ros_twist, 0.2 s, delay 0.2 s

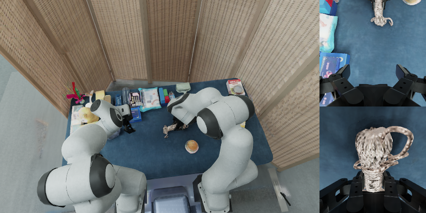R 390 -42 27, -10 41 -91, -97 -25 0, 28. L 350 227 182, 10 -41 -91, -97 -24 0, 85. Camera -147 45 1253, 50 1 -87, -3 -100 -3

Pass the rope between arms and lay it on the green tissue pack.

right_twist: {linear: {x: -0.011, y: 0.105, z: 0.075}, angular: {x: 0.00, y: 0.00, z: 0.00}}
right_gripper: {position: 0.000}
left_twist: {linear: {x: -0.002, y: -0.001, z: 0.000}, angular: {x: 0.00, y: 0.00, z: 0.00}}
left_gripper: {position: 0.085}
